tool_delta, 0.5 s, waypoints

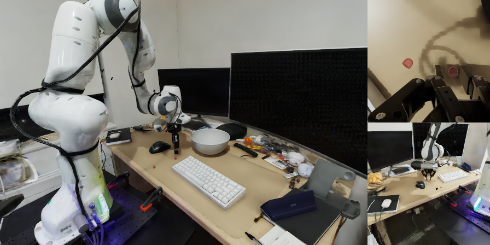R -60 482 897, 1 100 -1, -15 1 99, 30. Camera 503, -1 34 94, 100 4 0

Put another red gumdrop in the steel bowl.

R499505508500501499501
